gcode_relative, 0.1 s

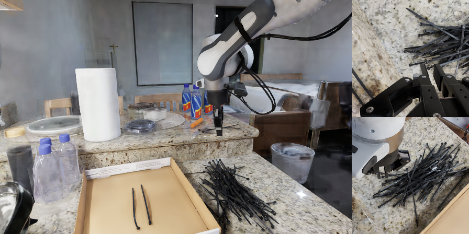R 620 -38 159, 1 -12 -99, -75 65 -9, 15. Camera 12 449 417, 87 -43 -25, -45 -89 -2

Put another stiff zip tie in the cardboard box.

G91 G1 X-23.0 Y4.2 Z-11.8 A1.1 B-0.1 C-6.1 S14.7
